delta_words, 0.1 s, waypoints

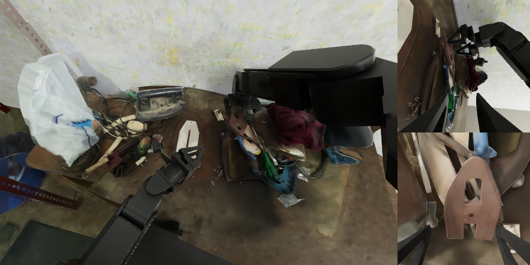R 174 588 421, 8 98 -17, -99 7 -8, 85. L 4 494 218, 66 22 72, 26 -96 6, 36. Base. Camera 633, 1 87 50, 100 -1 0

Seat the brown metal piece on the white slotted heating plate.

R left 9 down 1 near 2 cw 1 tipleft 1 close 1 L right 2 down 1 near 6 tipaway 1 ccw 1 tipright 3 open 1
